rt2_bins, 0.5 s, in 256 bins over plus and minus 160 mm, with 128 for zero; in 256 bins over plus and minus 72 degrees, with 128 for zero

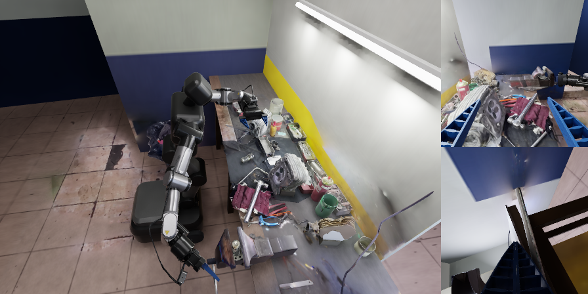R 60 -892 30, 69 -69 -24, 0 33 -94, 0. L 369 -260 312, 3 -100 0, -100 -3 -1, 100. Camera 36 -1163 1060, 10 71 -70, 99 -14 0

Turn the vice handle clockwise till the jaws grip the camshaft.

0 128 136 105 128 128 128 255 128 128 128 128 128 128 1
